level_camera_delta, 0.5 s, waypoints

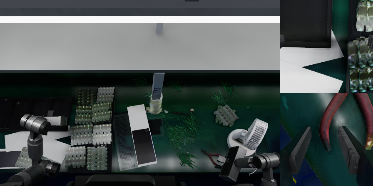R 416 1144 160, -18 98 11, 51 -1 86, 29. L -444 1045 365, 1 95 31, 100 -2 3, 92. Camera 1169, 0 89 46, 100 0 0

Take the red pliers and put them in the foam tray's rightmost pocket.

R500512500500500500501 L501502499500500500500
